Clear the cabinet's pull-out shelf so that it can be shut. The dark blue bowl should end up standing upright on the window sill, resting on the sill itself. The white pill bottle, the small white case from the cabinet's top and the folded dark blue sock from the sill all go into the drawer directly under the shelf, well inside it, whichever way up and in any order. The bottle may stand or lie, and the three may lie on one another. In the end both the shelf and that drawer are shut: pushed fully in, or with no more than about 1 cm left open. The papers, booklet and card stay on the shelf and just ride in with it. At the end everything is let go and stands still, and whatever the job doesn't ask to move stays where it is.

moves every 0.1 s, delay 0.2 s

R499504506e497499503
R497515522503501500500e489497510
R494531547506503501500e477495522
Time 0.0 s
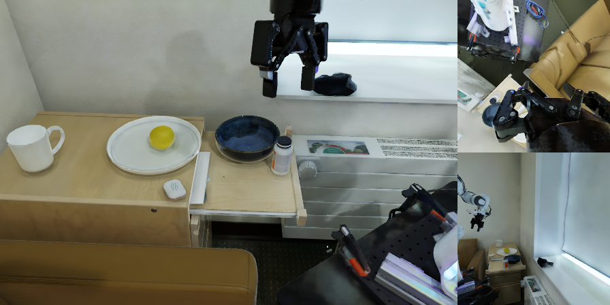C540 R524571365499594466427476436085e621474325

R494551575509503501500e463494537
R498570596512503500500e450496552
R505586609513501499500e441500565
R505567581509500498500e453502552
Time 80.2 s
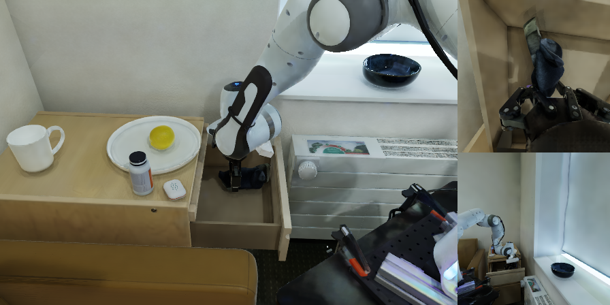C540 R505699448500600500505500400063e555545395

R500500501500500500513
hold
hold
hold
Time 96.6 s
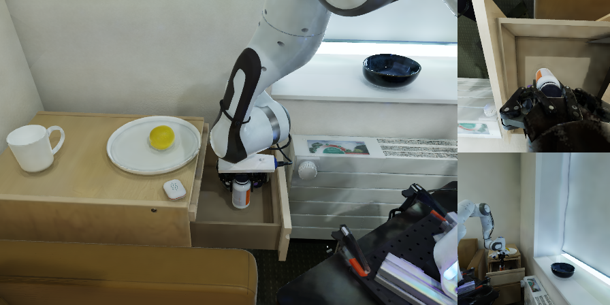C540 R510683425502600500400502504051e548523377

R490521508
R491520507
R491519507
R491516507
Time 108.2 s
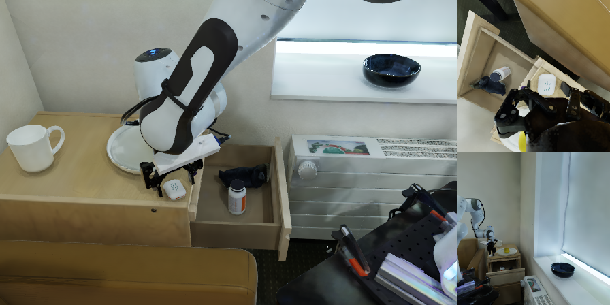C540 R469656399503600499413502451076e545513359

R494503502501501503500
R494502502501502503500
R495502502501502503500
R496502501500501503500
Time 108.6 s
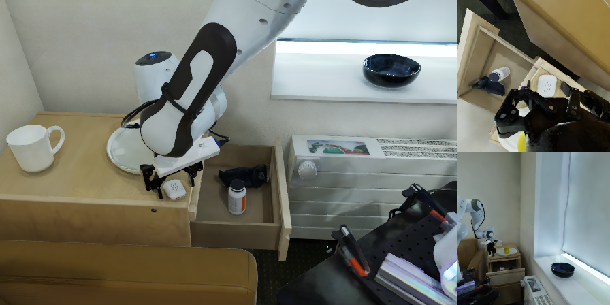C540 R469657399503600500413502451076e544514359

R498502500500501502460
R499502499499501501460
R500501499499500501460
R500500499499500500460
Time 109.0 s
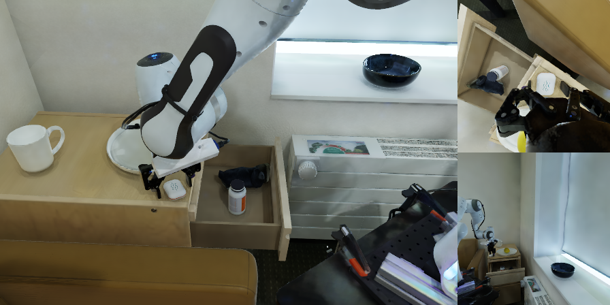C540 R467658400501600501412501453063e544514359

R501499499500499500460
R503500500500499499460
R503500500500499499460
R503500500500499499460
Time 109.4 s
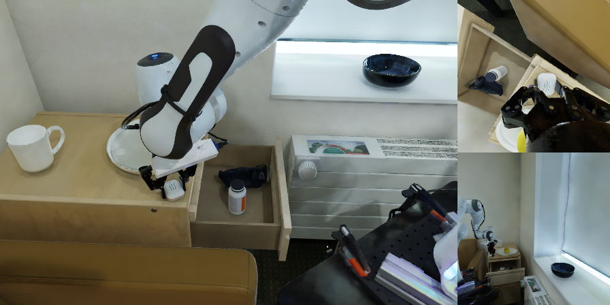C540 R467658399500600500412500453045e544514359

R503500500
R503500500
R503500500
R503500500
R503500500
R503500500
R503500500
R503500500
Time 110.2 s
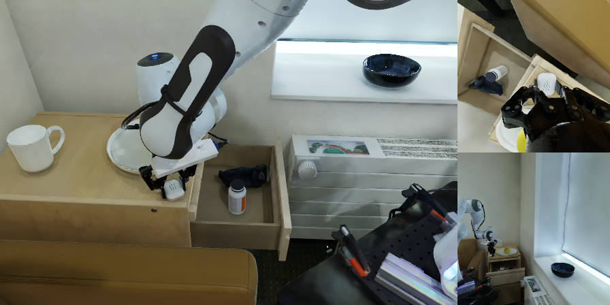C540 R467658399500600500412500453045e544514359

R503500500
R503500500
R503500500
R503500500
R503500499
R502500499
R502500499
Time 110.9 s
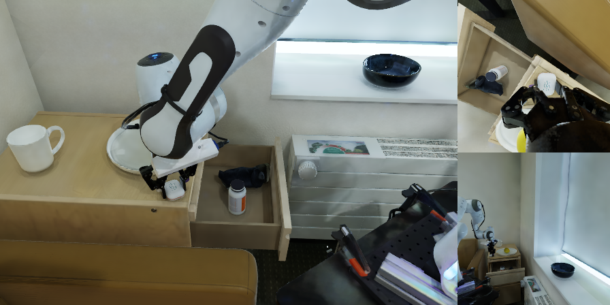C540 R467658399500600500412500452045e544514359

R502500499
R503484499
R503467499500501500490
R516464503500506501490
R527464506500512501490
R537469506500516502490
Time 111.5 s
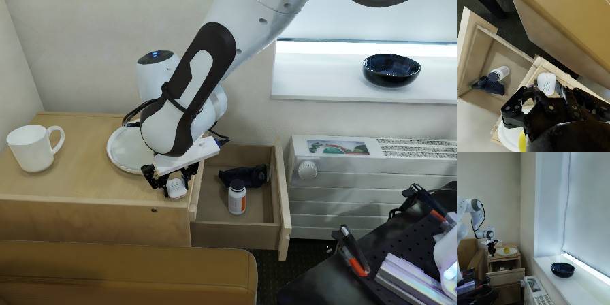C540 R469655400502600500412501453045e546512359

R543477506500519502490
R544483505501521502490
R542487506501522503490
R541490507502522504490
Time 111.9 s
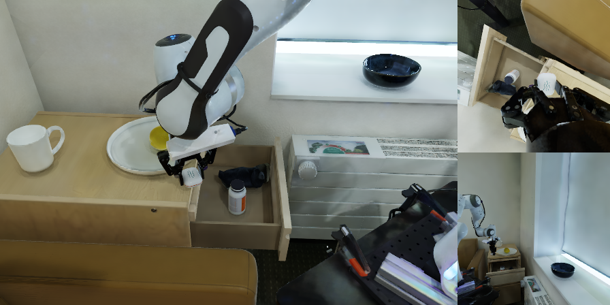C540 R480650403504600499407503464045e550505358

R540491507502522505490
R539491508502522505490
R534502507502520505490
R528512507502518505490
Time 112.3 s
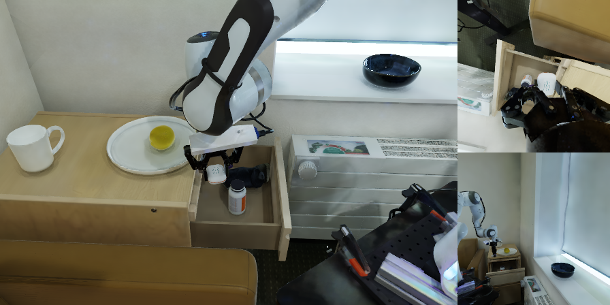C540 R497651406504600498401504485045e554500359

R523523507503516504490
R511518506503512504490
R500527504503508504490
R491535503502506505490
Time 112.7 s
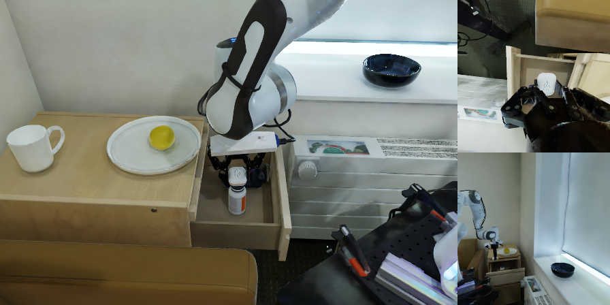C540 R509656408504600498400504499045e555500361

R487543503502505505490
R485538504502504504490
R483541507502502504490
R480543508502502505490
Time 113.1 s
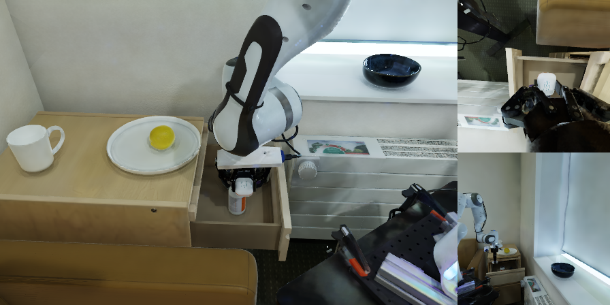C540 R511666407504600498400504502045e552505364

R479548508502502505490
R480541509502501505490
R480543509502501505490
R480543508502501505490
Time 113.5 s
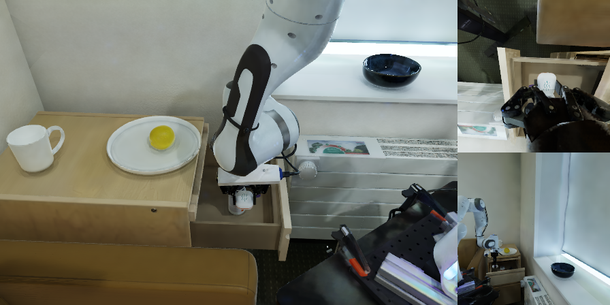C540 R511678407505600498400505503045e547515368

R479542508502501505490
R480540507501501505490
R480529507501501505490
R479525507501501506490
